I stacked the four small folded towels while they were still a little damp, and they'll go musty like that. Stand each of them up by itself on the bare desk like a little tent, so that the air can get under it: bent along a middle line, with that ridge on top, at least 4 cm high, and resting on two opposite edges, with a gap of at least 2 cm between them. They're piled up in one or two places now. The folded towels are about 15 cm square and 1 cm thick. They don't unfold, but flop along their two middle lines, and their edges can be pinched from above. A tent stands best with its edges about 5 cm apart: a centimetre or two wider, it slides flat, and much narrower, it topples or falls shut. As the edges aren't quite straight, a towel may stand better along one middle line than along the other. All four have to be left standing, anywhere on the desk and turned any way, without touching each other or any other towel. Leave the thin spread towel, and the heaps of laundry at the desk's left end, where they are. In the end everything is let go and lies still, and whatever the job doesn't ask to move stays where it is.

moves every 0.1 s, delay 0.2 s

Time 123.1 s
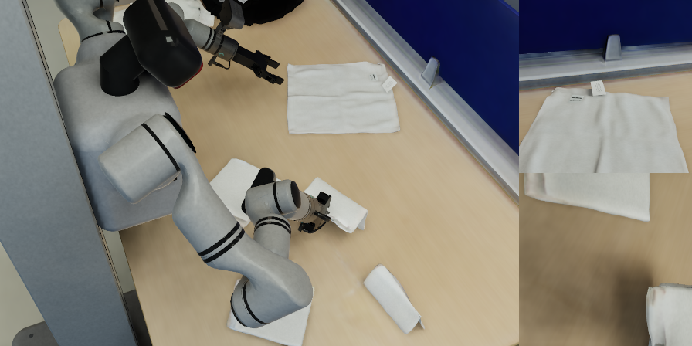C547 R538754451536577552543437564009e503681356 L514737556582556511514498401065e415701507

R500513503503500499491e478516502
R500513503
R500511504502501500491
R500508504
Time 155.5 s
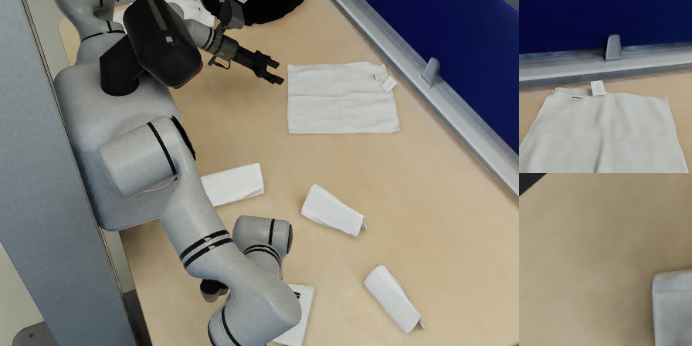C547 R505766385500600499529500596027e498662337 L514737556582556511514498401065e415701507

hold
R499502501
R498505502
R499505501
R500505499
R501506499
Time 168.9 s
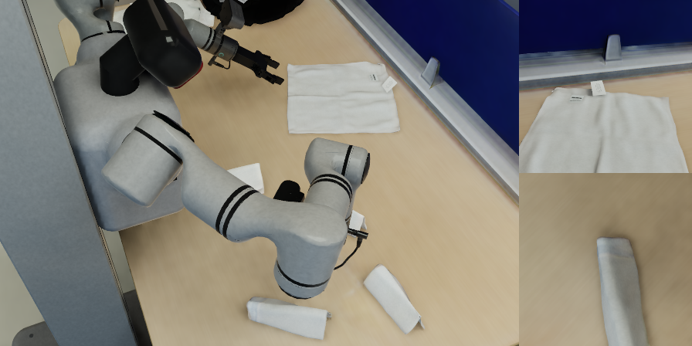C547 R532736397500600500537500593019e516642348 L514737556582556511514498401065e415701507

hold
hold
hold
hold
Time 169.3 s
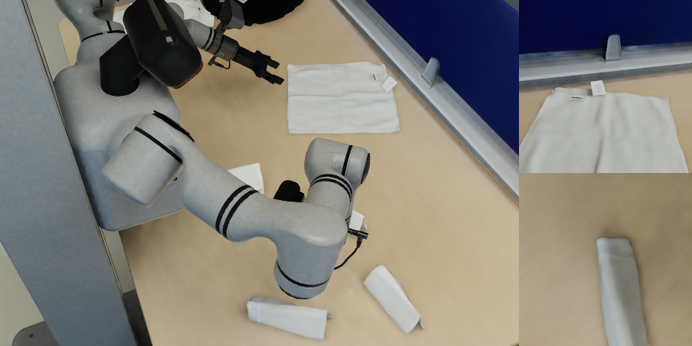C547 R532736397500600500537500593019e516642348 L514737556582556511514498401065e415701507

done
